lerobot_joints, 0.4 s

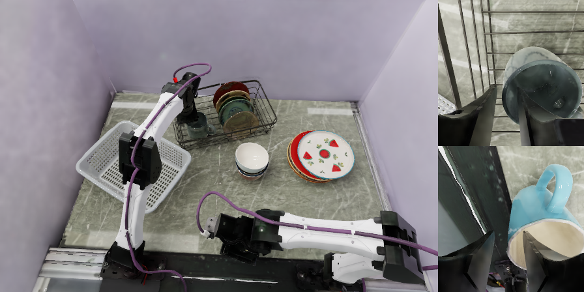R joints 79 85 61 -53 1 3, 48 -42 92, 6 22 -97, 97 -24 0, 38. L joints -16 134 129 -60 -15 -28, 513 189 106, 45 14 -88, 27 -96 -2, 28. Camera -122 24 903, 55 3 -83, 5 -100 -1
{"right_j1.pos": 79.4, "right_j2.pos": 84.8, "right_j3.pos": 61.5, "right_j4.pos": -52.9, "right_j5.pos": 0.7, "right_j6.pos": 3.5, "right_grip.pos": 41, "left_j1.pos": -16.1, "left_j2.pos": 134.4, "left_j3.pos": 128.6, "left_j4.pos": -60.2, "left_j5.pos": -15.1, "left_j6.pos": -27.9, "left_grip.pos": 31}

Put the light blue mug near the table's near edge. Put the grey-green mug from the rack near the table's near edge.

{"right_j1.pos": 79.7, "right_j2.pos": 84.7, "right_j3.pos": 60.6, "right_j4.pos": -51.9, "right_j5.pos": 1.4, "right_j6.pos": 4.9, "right_grip.pos": 41, "left_j1.pos": -15.8, "left_j2.pos": 134.2, "left_j3.pos": 128.1, "left_j4.pos": -58.9, "left_j5.pos": -14.9, "left_j6.pos": -27.7, "left_grip.pos": 30}
